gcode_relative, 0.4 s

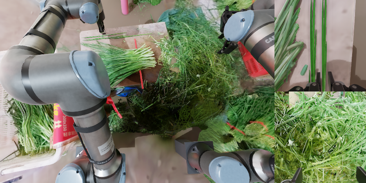R 577 -393 181, 0 0 -100, 97 -23 0, 87. L 785 245 39, 0 0 -100, 99 15 0, 16. Camera 222 60 738, 22 -3 -98, -3 -100 2

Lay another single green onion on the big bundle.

T1 G91 G1 X0.0 Y0.0 Z0.0 A0.0 B0.0 C0.0 S87.6
T2 G91 G1 X1.1 Y-0.1 Z-5.1 A0.0 B0.0 C0.0 S15.9
